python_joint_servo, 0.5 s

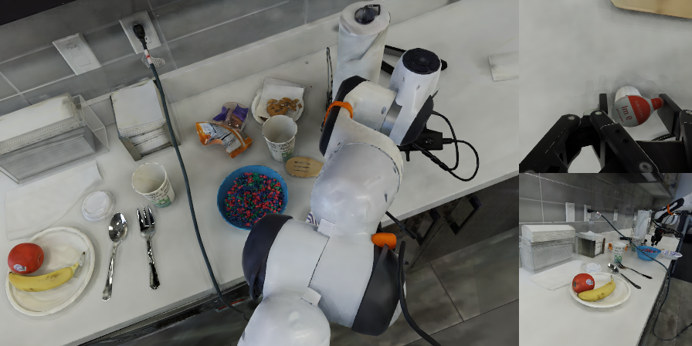R joints -38 54 -1 -66 5 128 -28, 624 -496 25, 12 -4 -99, 26 96 -1, 53. Camera 95 -143 954, 50 0 -87, -21 -97 -12
arm.servo_j([-0.671, 0.938, -0.019, -1.160, 0.095, 2.234, -0.482])
arm.gripper.move(0.053)

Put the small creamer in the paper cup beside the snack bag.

arm.servo_j([-0.676, 0.958, -0.016, -1.120, 0.097, 2.211, -0.485])
arm.gripper.move(0.000)
